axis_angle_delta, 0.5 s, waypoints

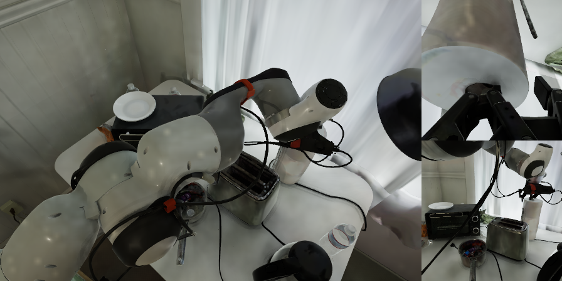R 806 -295 283, 49 16 -86, -28 96 2, 45. Camera 178 -328 913, 53 31 -79, 51 -86 0

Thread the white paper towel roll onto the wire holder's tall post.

position: -1.8 0.1 4.0; rotation: -0.58 -0.53 -0.61 0.4; gripper: 4.4
